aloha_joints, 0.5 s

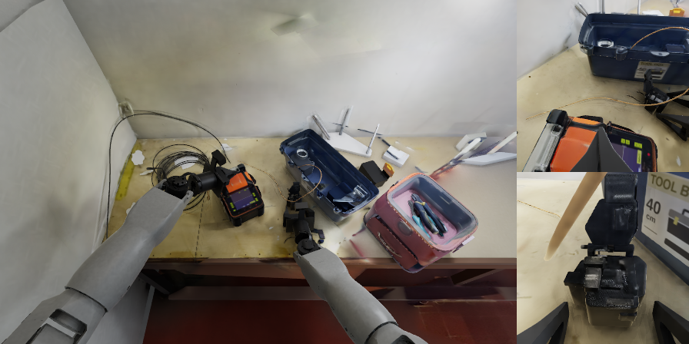R joints -10 -6 32 52 -19 14 -17, 635 -79 17, 94 7 -33, 7 -100 1, 68. L joints 18 34 -33 -78 26 9 32, 663 148 215, 57 -71 -41, -78 -62 0, 0. Torso joints -122. Base. Head 0 54. Camera 162 60 913, 59 1 -81, 0 -100 -1
[0.310, 0.602, -0.582, -1.355, 0.455, 0.154, 0.554, 0.00, -0.166, -0.113, 0.551, 0.913, -0.325, 0.241, -0.302, 0.76, -0.122, 0.000, 0.000, 0.000, 0.000, 0.946]

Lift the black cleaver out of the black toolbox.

[0.310, 0.602, -0.582, -1.355, 0.455, 0.154, 0.554, 0.00, -0.176, -0.112, 0.548, 0.905, -0.325, 0.242, -0.299, 0.75, -0.122, 0.000, 0.000, 0.000, 0.000, 0.946]
